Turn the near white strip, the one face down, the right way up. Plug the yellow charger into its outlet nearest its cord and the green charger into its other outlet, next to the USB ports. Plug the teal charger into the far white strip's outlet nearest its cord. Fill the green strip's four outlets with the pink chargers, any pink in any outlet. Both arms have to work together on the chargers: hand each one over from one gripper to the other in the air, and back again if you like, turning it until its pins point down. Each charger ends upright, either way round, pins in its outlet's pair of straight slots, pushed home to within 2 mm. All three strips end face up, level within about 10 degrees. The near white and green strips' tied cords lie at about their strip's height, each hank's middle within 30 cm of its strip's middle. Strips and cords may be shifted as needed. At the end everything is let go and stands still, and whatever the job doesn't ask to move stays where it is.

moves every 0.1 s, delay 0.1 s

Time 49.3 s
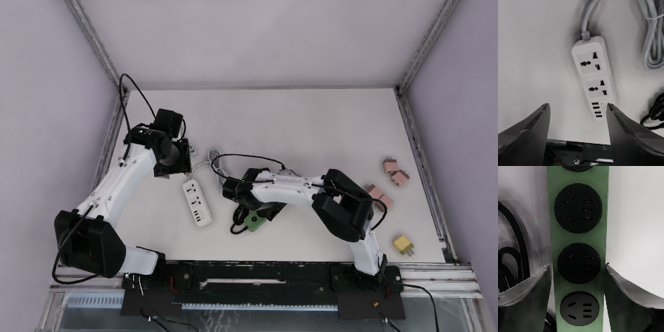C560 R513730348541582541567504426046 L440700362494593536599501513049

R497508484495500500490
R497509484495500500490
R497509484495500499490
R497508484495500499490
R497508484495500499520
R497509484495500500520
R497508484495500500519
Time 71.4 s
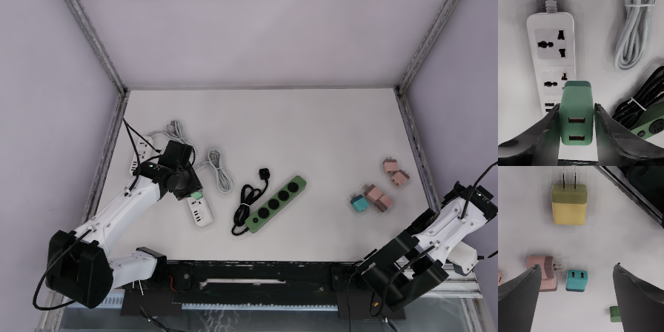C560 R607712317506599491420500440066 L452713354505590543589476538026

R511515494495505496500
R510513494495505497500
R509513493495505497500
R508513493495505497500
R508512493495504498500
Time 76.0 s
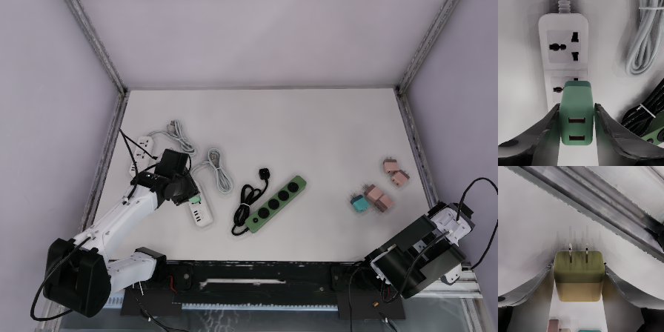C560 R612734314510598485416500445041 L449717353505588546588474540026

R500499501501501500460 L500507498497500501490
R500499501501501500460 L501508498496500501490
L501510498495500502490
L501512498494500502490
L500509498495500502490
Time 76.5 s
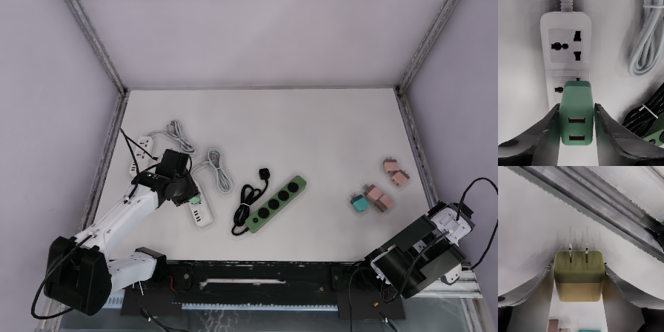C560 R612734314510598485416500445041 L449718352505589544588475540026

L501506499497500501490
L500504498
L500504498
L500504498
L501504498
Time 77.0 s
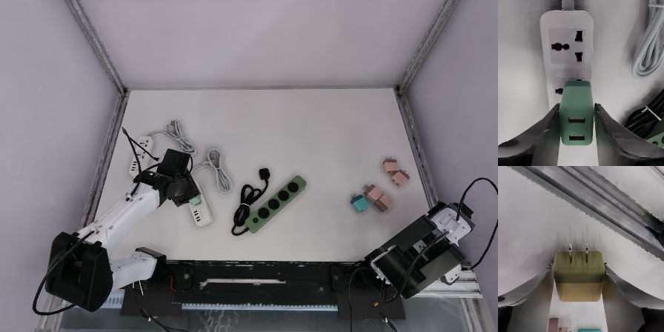C560 R612734314510599486416500445041 L449719352504590543588476541026

L500504498
L500503498
hold
hold
hold
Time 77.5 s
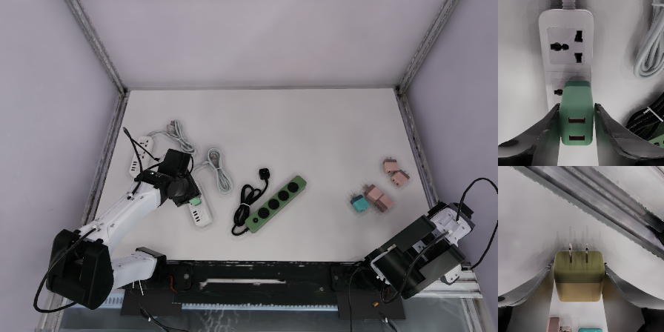C560 R612734315510599486416501446041 L449720352504591542588477541026

R500485500500496503490 L502501500499500502490
R500470500501493505490 L503502502499501504490
R500456501503489508490 L504503504499501506490
R499462501503489507490 L502501505500500505490
R486465502503486510490 L502499506500499507490
R474467504502484513490 L502498507498498510490
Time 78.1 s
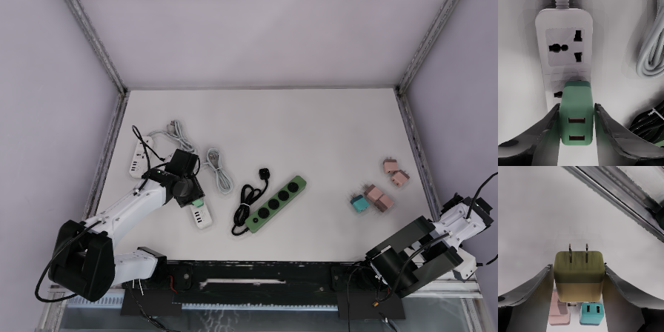C560 R615723315508599490419500442041 L451722352501592540590482540026

R472463506503483514490 L503499507497499512490
R466467513504482513490 L503500506496498512490
R458476516504482514490 L502501505497498511490
R450482519504483514490 L502503504496497512490
R461487514503488511490 L502503504497497509490
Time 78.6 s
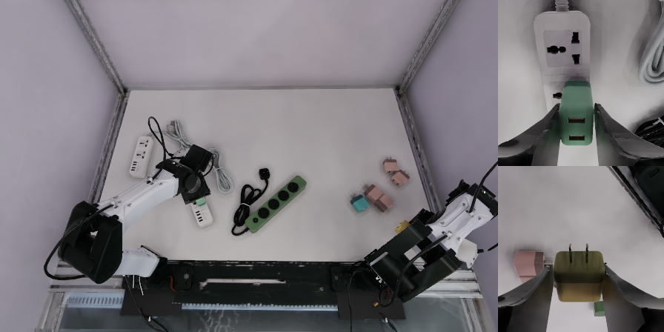C560 R605713319497600494431493428041 L453723353488593536592497539026

R477489509503494507490 L500505502498497505490
R490493504502499504490 L499507500499497502490
R496495503 L498511497497498501490
R498495503 L496514493495498502490
R498496503 L495518488493499502490
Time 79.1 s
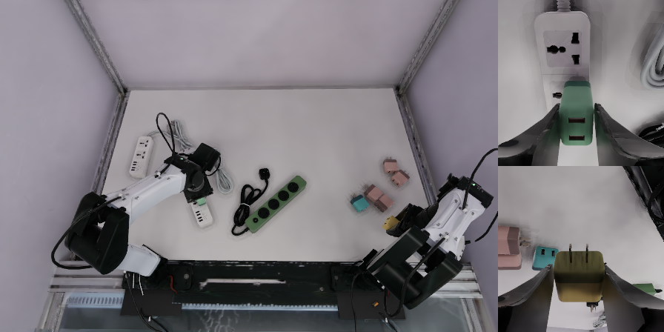C560 R598711321490599495437490423041 L453723354482593533592503540026

R498496502 L493521483490499503490
R499496502 L492523480489499503490
R499498501 L491522477488499503490
L491522476488499503490
L491523476487499504490
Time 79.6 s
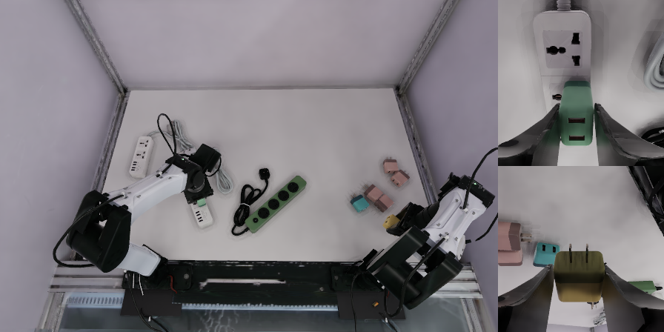C560 R598710322490599496437490423041 L453724353482593532592504540026

L491523476487499504490
L491523476488499504490
L493518482491499503490
L494514487493499502490
L496512491495499501490
L497509494496499501490
L497508495497499501490
L498507497498499501490
L498505499499499500490
L499503501500499500490
L500501503502499500490
L500500505
L500500505
L500500505
L500500505
L500500505
L500500505
L500500505
L500500505
L500500505
R486498507501496503490 L500500505502499499540
R473495514502493506490 L500500505502499499540
R461493520503491508490 L500500505502499499537
R468493515502495508490 L500500503
R468491516502497508490
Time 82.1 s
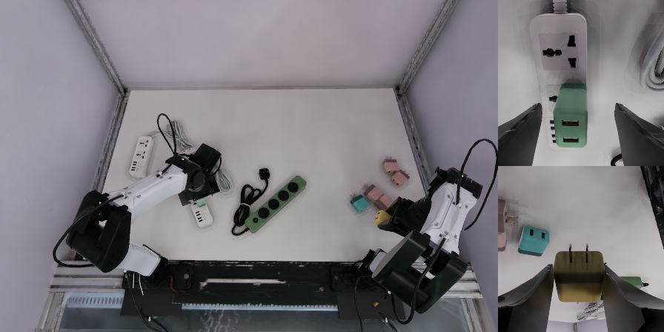C560 R590710326486599496448489415041 L454724354483593534592503540065

R466490517503497509490
R460488522504495510490
R469488519503498508490 L498501499
R469488520503498509490 L499488499501501497500
R467488522504498509490 L499474499502502494500
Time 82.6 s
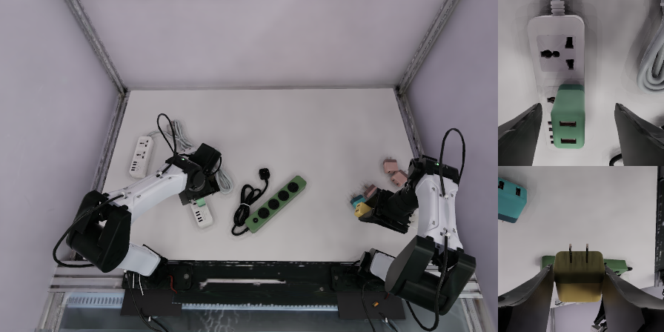C560 R577708331478597496459487410041 L454724354483592534592502540065

R460487525505495510490 L500462499503503491500
R469488524505497508490 L501461499503504491500
R469487526506498509490 L508458501503506489500
R467487528506497509490 L513459500502507488500
R460486529506495511490 L517457499501508487500
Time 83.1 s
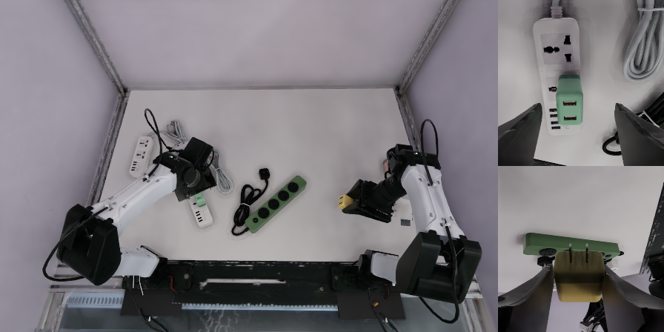C560 R565705337469595495470485406041 L454715355491592538591493540065

R468487526506497509490 L514462499502507488500
R467487527506497510490 L521465500502507488500
R465486528506496510490 L527470501502507488500
R458484530507494511490 L535469503503507486500
R466486526506496510490 L532474503503506488500
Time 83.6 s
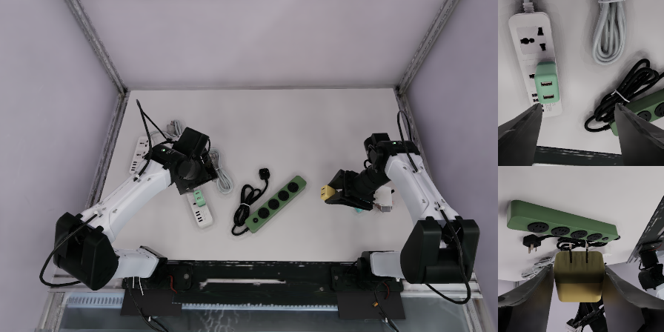C560 R552703344462592494483486402041 L460704357504591541592481535065

R466485526506496511490 L536478503502506488500
R464484527506495512490 L539479505502506487500
R457483530506493513490 L545477508503506486500
R464485525506495511490 L539477508504505487500
R464484525506495511490 L540475509505505486500
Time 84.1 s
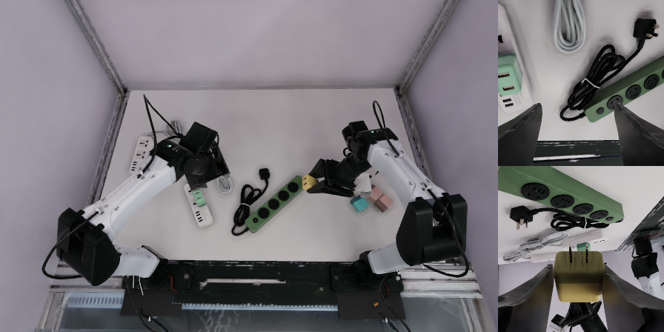C560 R539701351454589492495489401041 L471700358515590541591471530065

R462483525506494512490 L542474510505505485500
R456481529506492513490 L547472512505505484500
R463484524505494512490 L542475510505505486500
R464483523505494512490 L542474510505505486500
R462482523505493513490 L543473510505505485500
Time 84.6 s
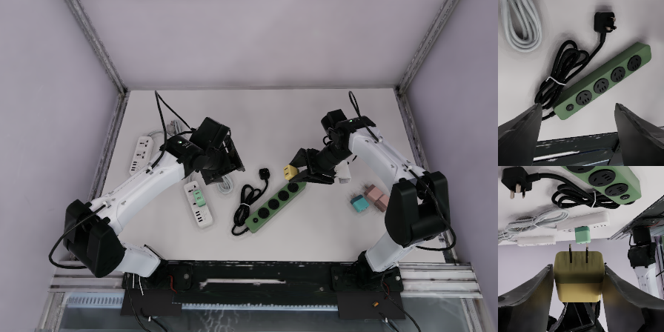C560 R526699359448585490506492400041 L482696361526586543588461526065

R458480525506492513490 L545470511506506484500
R463483521505493512490 L542472510506506485500
R476485513504496510490 L538473508505505486500
R488486508503498508490 L535474507505505487500
R493486506503499507490 L533474507505505488500
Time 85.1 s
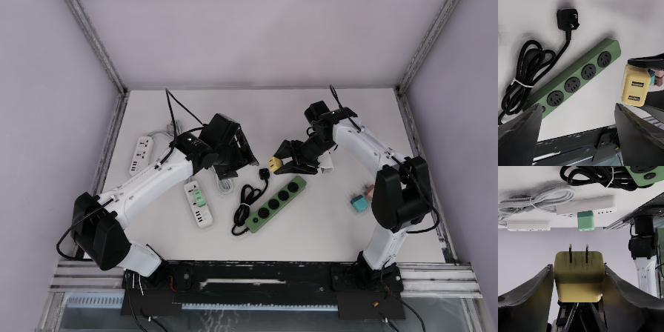C560 R515698364442581488515496401041 L493692363536582545584451522065

R494487506503500506490 L530475506505505489500
R495488506503500506490 L527476505504505490500
R495488506503500505490 L524477505504504490500
R496489505503500505490 L523478504504504490500
R497491505503500504490 L522479503504504491500
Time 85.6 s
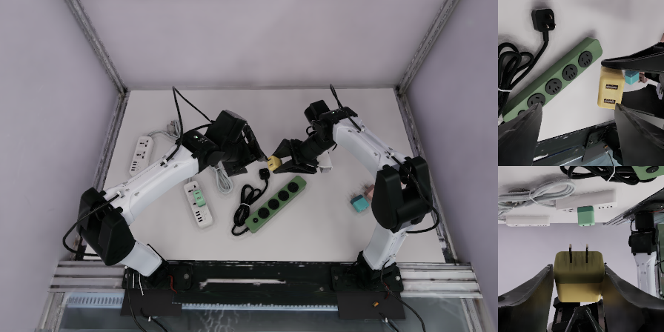C560 R514696365440579488515497401041 L499689365542579545582446520065

R499495503 L523479503504505491500
R500497502 L522479503504505492500
R501499501 L518480502504504492500
L515480501504504493500
L513481501504504493500
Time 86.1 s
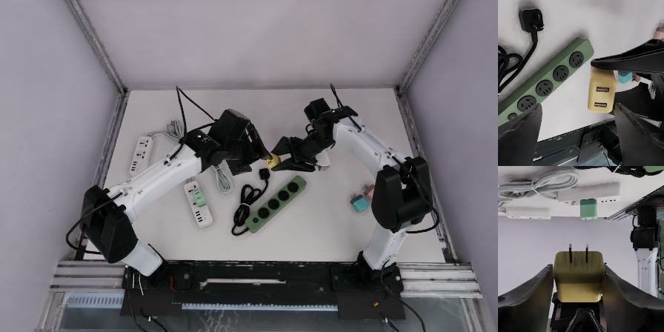C560 R513694366437577489515499401041 L502689366544577545580443519065

L513482500503504494500
L513482500503504494500
L512482500503504494500
L511484500503503495500
L507489500502502496500
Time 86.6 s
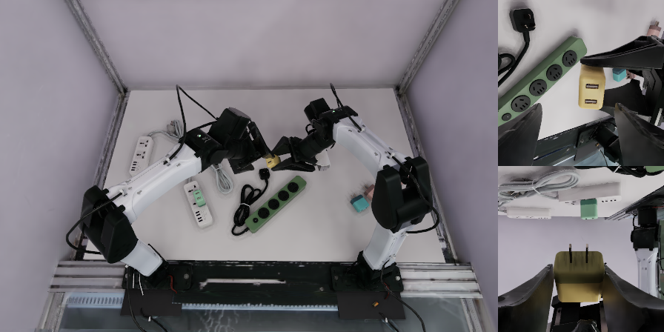C560 R513694366437577489515499401041 L504686366547575546579440517065

L504495500
L501498500
hold
hold
hold
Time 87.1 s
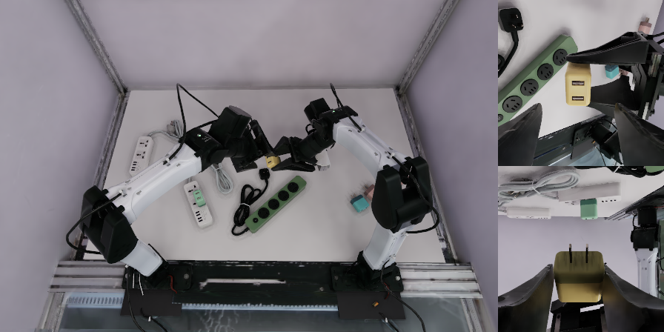C560 R513694366437577489515499401041 L506684366550573546577438514065

L502501505502500499500
L505503510504501498500
L509509511503501498500
L511517509
L509522505
L507524502499500502493
L506523499498500503493
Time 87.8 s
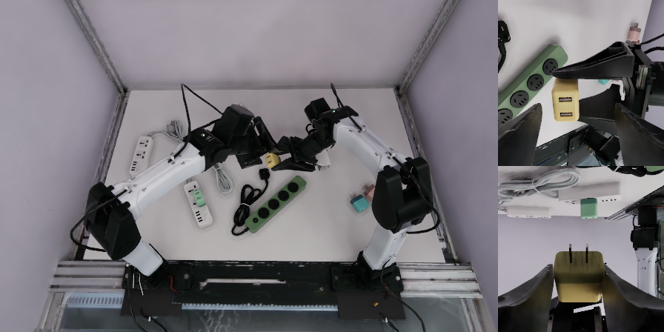C560 R513694366437577490515499401041 L510684369553569549575434512064

L505522499498500503495
L504522500498499503500
L502522500498499503490
L501522499498499503490
L501524499498499504492
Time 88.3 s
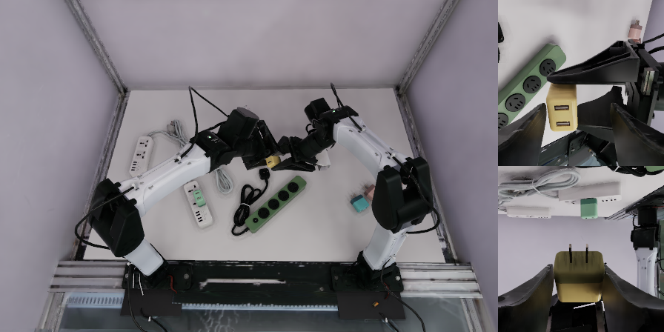C560 R513694366437577490515500401041 L513687369554569548575434511053

L501522499498499504500
L499520498498499504500
L497517499498499504500
L496516499498499503500
L496516500498499503500
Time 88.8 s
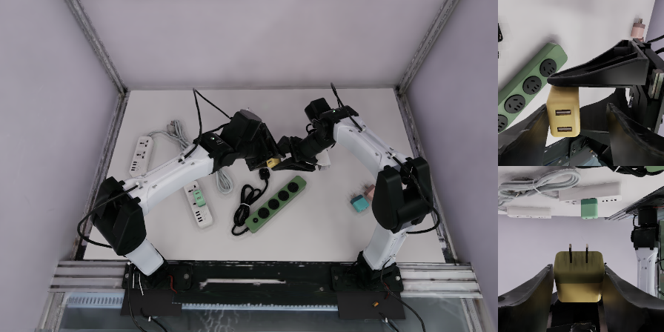C560 R513694366437577490515500401041 L514689369554570547575435511049

L496516500498499503500
L496514499498499503500
L497510500499499503500
L497504501
L498501501
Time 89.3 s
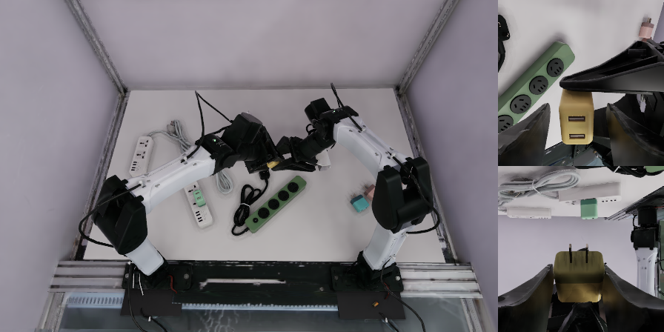C560 R513694366437577490515499401041 L513693369552572546576437512049

hold
hold
hold
hold
L500500499500500500460
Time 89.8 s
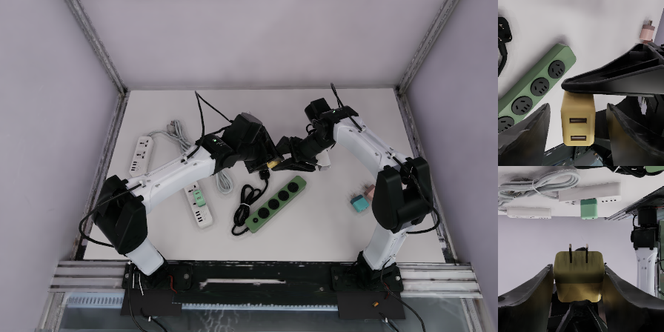C560 R513694366437577490515499401041 L513693369552572547577437512049

L500500499500500500460
L500500499500500500462
L499500499500500500475
L499500499500500500475
L499500499500500500475
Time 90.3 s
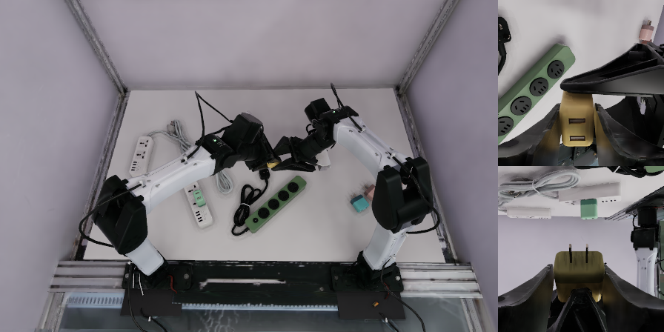C560 R513694366437577490515499401041 L513693369552572547576437512026

R500500500499500499526
R500499500499500500526
R500499500499500500525
L500497500
L501496500
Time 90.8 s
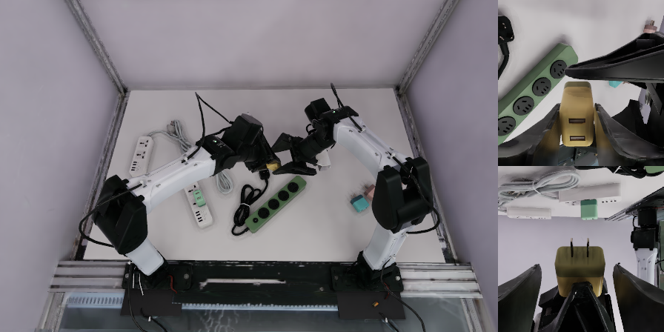C560 R513694366437577490515499401066 L513694369551572546577437513026

L501496500
L501496500
R512492504 L501496500
R524486506 L501496500
R531483507504493499500 L485498500499499503490
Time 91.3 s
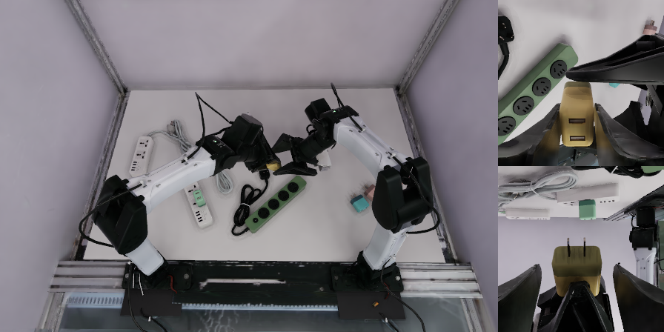C560 R515694366438578489515499401066 L513694369551572546577437513026

R532484505507486497500 L470500499498497507490
R520491498506485497500 L470500499498498507490
R520503492505482495500 L461500500499496509490
R524511488505480494500 L455503500498496511490
R521510492504483494500 L462506499498497510490
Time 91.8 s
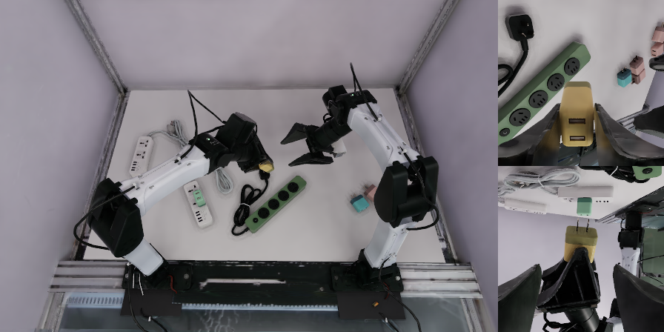C560 R524687368440579490527508404066 L506694368546576546580442516026

R525511494507482494500 L457508498497497511490
R526512491508480494500 L454510497497496512490
R522511492506483495500 L460509496497497511490
R525513492507482494500 L456508497497496512490
R527515493508480494500 L454508496497497512490
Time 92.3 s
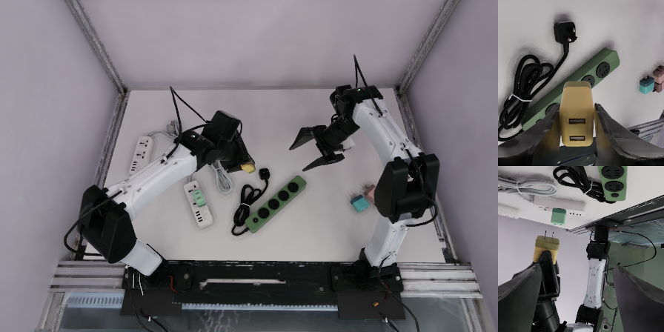C560 R533689366447583486546514412066 L492695368535582545585452521026

R523514494507483494500 L461508496497498511490
R525515493507482494500 L456509496497497512490
R527516492508480494500 L454509495497497513490
R523514493506483494500 L461509495497497511490
R526515492506482494500 L456509495496496512490
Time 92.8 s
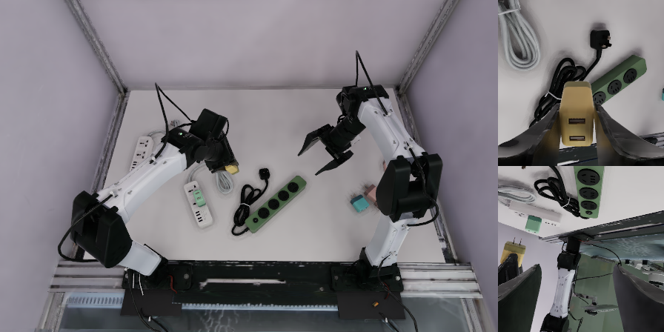C560 R541692364454588486563521425066 L479696368524586545589462525026

R528516489507480493500 L453509495496497513490
R524515490505484494500 L460509495496498511490
R527516488506482494500 L456511494496497512490
R529515488508480494500 L455513493496497513490
R524512489507483495500 L462512493496497512490
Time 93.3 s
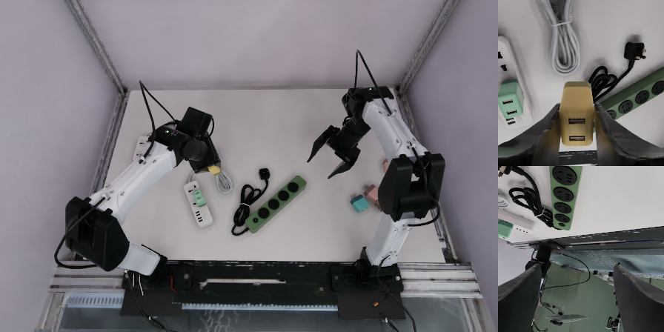C560 R549696362462591485577522440066 L466698368513589543591472530026

R527511490509482494500 L462517494495496513490
R530511491511480494500 L464522494495496514490
R534514490513477493500 L467534494494495516490
R537515490514475493500 L469543495494494518490
R537516491514474492500 L478534498496496514490
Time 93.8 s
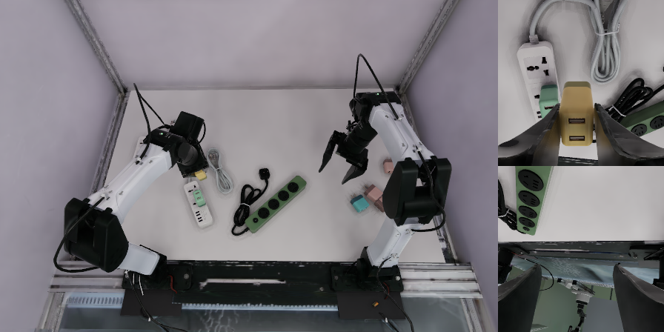C560 R558699358469594486589523460066 L455704366498592539593487535026

R537516492515473492500 L486523502498497510490
R538516493515473492500 L492511504500498505490
R538516494515473492500 L495506504501499503490
R538516495515473492500 L495507503500499503490
R536517496515473492500 L495507501499499503490
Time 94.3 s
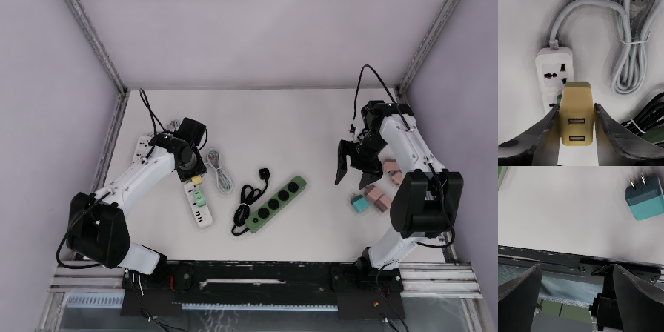C560 R571704354479598494597521490066 L451710366490592538592494538026

R534519497514473492500 L496506500498499503490
R532520498514473492500 L497506500
R527523500514473492500 L498504499
R522523502514475492500 L499502499
R516520504512479493500
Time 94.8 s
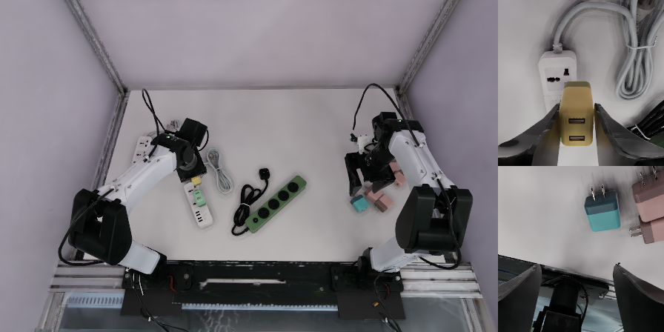C560 R581710351486599502597513522066 L450712366488592537592497538026

R512518507511483494500
R509516508509487495500
R507516507507490496500
R505515506507491496500
R504514505507492496500
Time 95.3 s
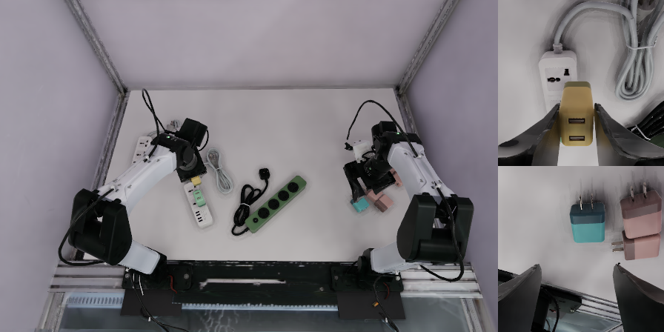C560 R584715351489599509592507539066 L450712366487592537592497538026

R504513504506492496500
R503511504506493496500
R502509505504495497500
R502507503503496497500
R501505503503497498500
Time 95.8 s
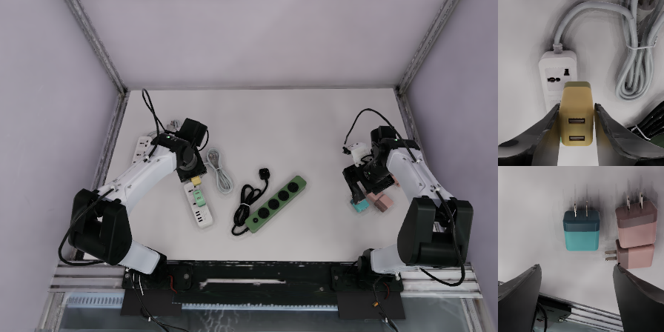C560 R585718351490599512589503545066 L450712366487592537592497538026

R501505502502498498500
R500505501502498498500
R500505501
R500504500
R500502501
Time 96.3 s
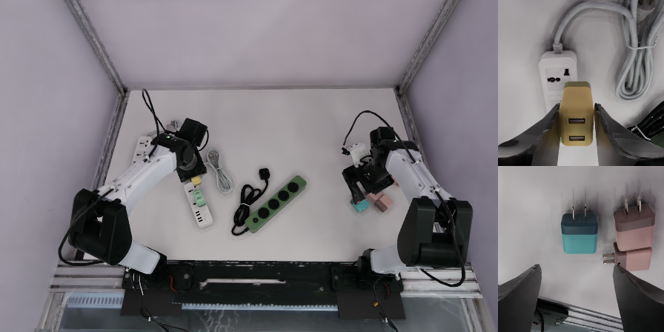C560 R585719352491599513588502547066 L450712366487592537592497538026

hold
hold
hold
hold
hold
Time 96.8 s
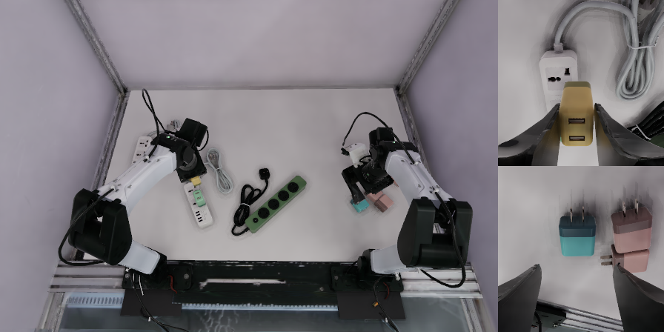C560 R585719352492599515588500547066 L450712366487592536592498538026

R498512502501501500500 L498506500500500501490
R497521504 L497510500500499502490
R497523505502501500500 L497511500
R498522507 L497511504501498502490
R499521508 L498510507502498502490
R500521506 L498511507503497502490
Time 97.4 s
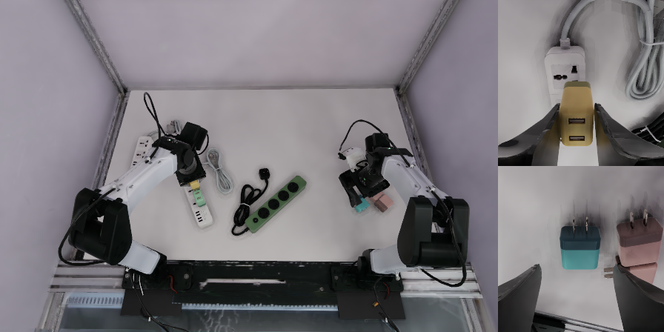C560 R584725352492598516587499549066 L449715363485593533592501539026

R500516504 L498508507503498502490
R500513503 L499505507504498501490
R499512501499502501500 L500503508504498500490
R499513499498503501500 L500504507504498500490
R499514497496503501500 L500503506504498500490
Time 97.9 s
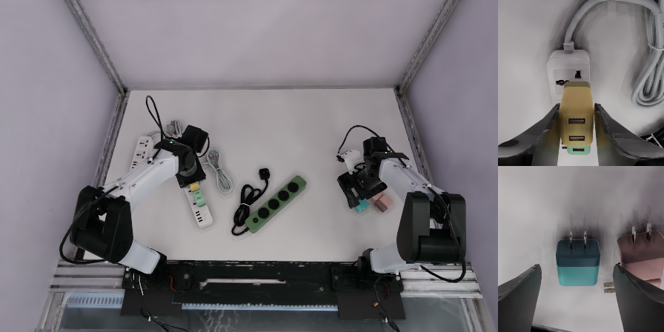C560 R584730353492598518587498549066 L448718363484593533592502539026

R499514497496502501500 L500503506504498499490
R499513497497502501500 L500502506504498499490
R499510497497502501500 L500500507504498499490
R499507498498502501500 L501498507505498499490
R499505500498502501500 L501497508505498499490
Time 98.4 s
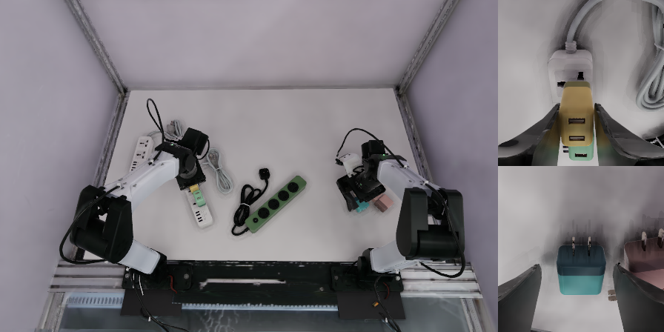C560 R584733352492598516587499549066 L448720363483593533592503539026

R499505499498502501500 L501497507504498499490
R499505499498502501500 L501496507504498499490
R499505499498502501500 L500496507504498499490
R499504499498502501500 L500496506503499499490
R499503499 L500497504
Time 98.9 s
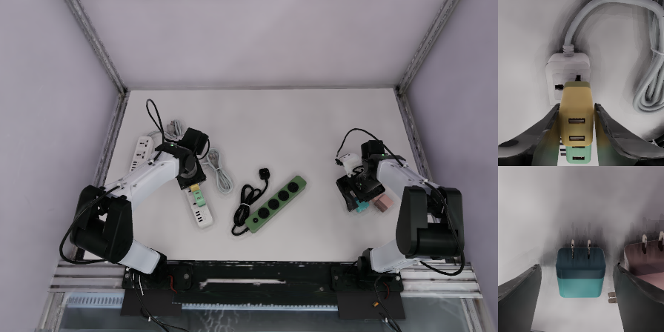C560 R584734352492599515588500548066 L448720364483592535592501540026

L500497502
L500497501
L500497501
L500498500
hold
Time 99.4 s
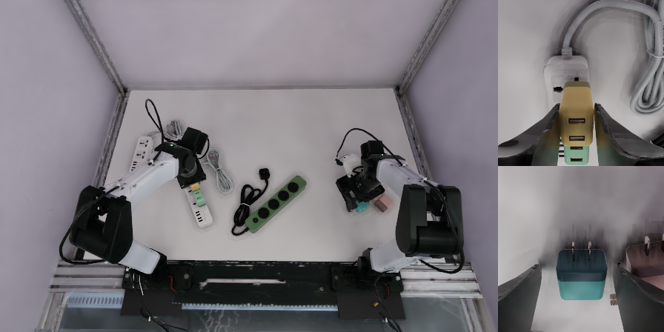C560 R584734352492599514588501547066 L448719364484592536591500541026

hold
hold
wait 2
R500500500500500500460 L500500500501500500490
R500500500500500500460 L499500501
R501500500500500500460 L499502500500499501490
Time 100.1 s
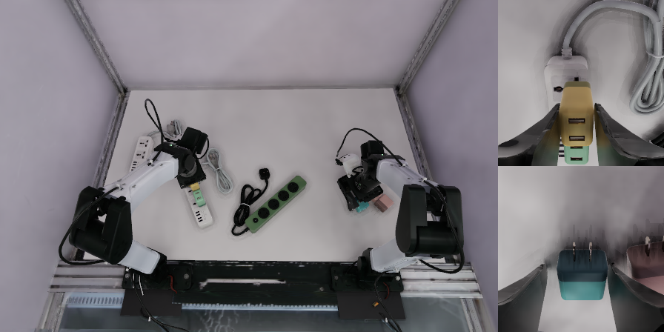C560 R584734352491599514588501547047 L448719364484592536591500541026

R501500499500500500461 L499504500
R501500499500500500460 L499507499498499501490
R501500499500500500460 L499509499
L499511498497500502490
L499512498496500502490
L499512498496500502490
L500512498496500502490
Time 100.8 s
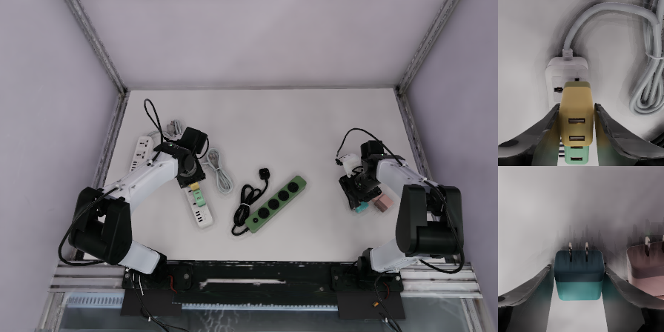C560 R584734352491599514588501547041 L448719365483592537591500541026

L500511498496500502490
L500510498497500501490
L500510498497500501490
L500509498497500501490
L500509498
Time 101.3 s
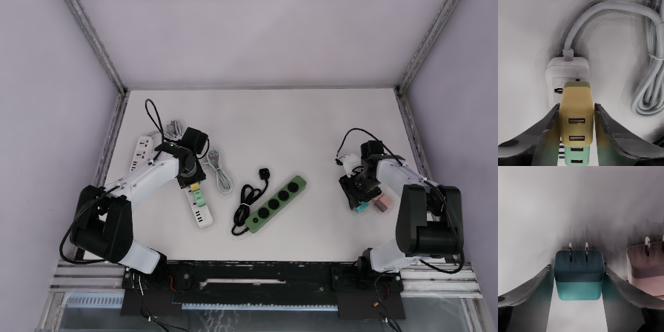C560 R584734352491599515588501547041 L448720365483592535591501541026

L500506498
L500503499
hold
hold
hold
hold
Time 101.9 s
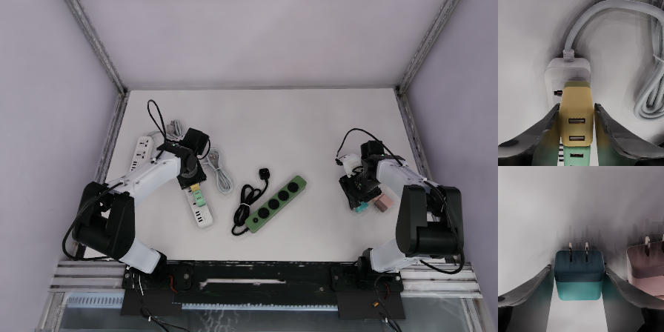C560 R584734352491599515588501547041 L448722364482592534591503541026

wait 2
R499485499496507501490 L500505499501500500490
R499470499493513502490 L500510498502501499490
R500467501494514502490 L500510498
R499457506494519502490 L499511493498501500490
R497453505492522503490 L498515488494501501490
